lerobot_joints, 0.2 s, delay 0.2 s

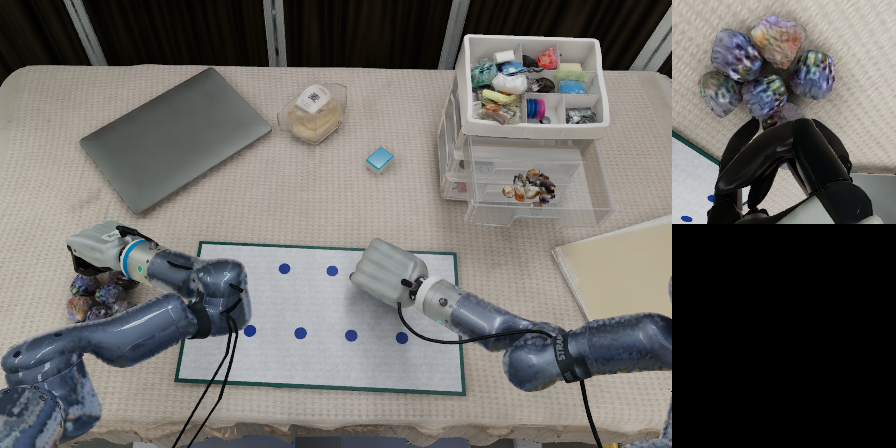R joints 44 -94 8 -82 -80 38 -55, 368 -91 12, 0 0 -100, 47 88 0, 18, tips -15 99 109, -31 120 133, -30 80 81, -46 82 72, -61 84 62. L joints -46 -124 -57 -63 17 100 87, 384 338 28, 4 -3 -100, 71 70 1, 52, tips 24 92 119, 42 137 132, 35 83 74, 52 79 71, 66 78 58. Camera 9 -4 871, 49 -1 -87, 0 -100 1
{"right_j1.pos": 44.2, "right_j2.pos": -94.0, "right_j3.pos": 8.3, "right_j4.pos": -81.8, "right_j5.pos": -80.0, "right_j6.pos": 37.6, "right_j7.pos": -55.3, "right_grip.pos": 19, "right_thumb_x.pos": -14.7, "right_thumb_y.pos": 98.5, "right_thumb_z.pos": 109.1, "right_index_x.pos": -30.6, "right_index_y.pos": 120.4, "right_index_z.pos": 133.1, "right_middle_x.pos": -30.5, "right_middle_y.pos": 80.2, "right_middle_z.pos": 80.9, "right_ring_x.pos": -45.7, "right_ring_y.pos": 81.7, "right_ring_z.pos": 71.9, "right_little_x.pos": -60.8, "right_little_y.pos": 83.6, "right_little_z.pos": 61.6, "left_j1.pos": -46.4, "left_j2.pos": -124.0, "left_j3.pos": -56.9, "left_j4.pos": -62.5, "left_j5.pos": 17.2, "left_j6.pos": 100.3, "left_j7.pos": 87.1, "left_grip.pos": 54, "left_thumb_x.pos": 24.2, "left_thumb_y.pos": 92.0, "left_thumb_z.pos": 119.1, "left_index_x.pos": 42.2, "left_index_y.pos": 137.3, "left_index_z.pos": 132.2, "left_middle_x.pos": 34.7, "left_middle_y.pos": 82.7, "left_middle_z.pos": 74.5, "left_ring_x.pos": 52.1, "left_ring_y.pos": 79.2, "left_ring_z.pos": 70.9, "left_little_x.pos": 66.0, "left_little_y.pos": 77.9, "left_little_z.pos": 57.5}

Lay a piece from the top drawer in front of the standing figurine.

{"right_j1.pos": 44.3, "right_j2.pos": -93.9, "right_j3.pos": 8.3, "right_j4.pos": -82.0, "right_j5.pos": -79.7, "right_j6.pos": 37.5, "right_j7.pos": -55.5, "right_grip.pos": 40, "right_thumb_x.pos": -16.3, "right_thumb_y.pos": 95.8, "right_thumb_z.pos": 114.1, "right_index_x.pos": -30.9, "right_index_y.pos": 125.5, "right_index_z.pos": 134.5, "right_middle_x.pos": -30.5, "right_middle_y.pos": 80.2, "right_middle_z.pos": 80.9, "right_ring_x.pos": -45.7, "right_ring_y.pos": 81.7, "right_ring_z.pos": 71.9, "right_little_x.pos": -60.8, "right_little_y.pos": 83.6, "right_little_z.pos": 61.6, "left_j1.pos": -48.0, "left_j2.pos": -123.6, "left_j3.pos": -54.0, "left_j4.pos": -59.0, "left_j5.pos": 13.7, "left_j6.pos": 98.1, "left_j7.pos": 84.2, "left_grip.pos": 36, "left_thumb_x.pos": 22.6, "left_thumb_y.pos": 95.3, "left_thumb_z.pos": 115.0, "left_index_x.pos": 42.1, "left_index_y.pos": 130.8, "left_index_z.pos": 131.6, "left_middle_x.pos": 34.7, "left_middle_y.pos": 82.7, "left_middle_z.pos": 74.4, "left_ring_x.pos": 52.1, "left_ring_y.pos": 79.2, "left_ring_z.pos": 70.9, "left_little_x.pos": 65.9, "left_little_y.pos": 77.9, "left_little_z.pos": 57.5}
